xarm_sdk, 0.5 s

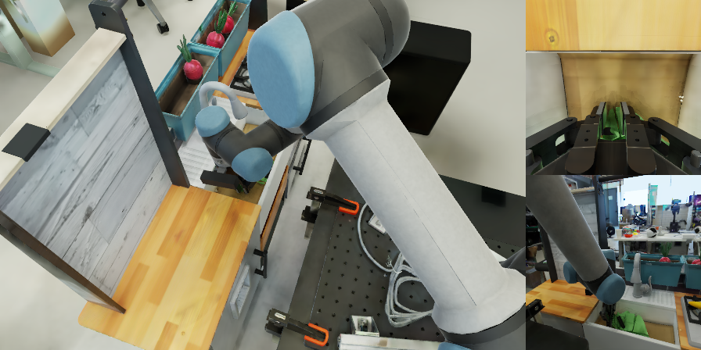R 576 -197 310, -17 -7 -98, 98 6 -18, 17. Camera 314 304 1227, 20 -51 -83, -93 -37 0
arm.set_servo_cartesian([576.4, -197.0, 310.2, -169.7, 3.3, 94.1])
arm.set_gripper_position(174)

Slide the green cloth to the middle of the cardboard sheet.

arm.set_servo_cartesian([576.6, -203.0, 310.2, -169.5, 3.7, 94.2])
arm.set_gripper_position(41)
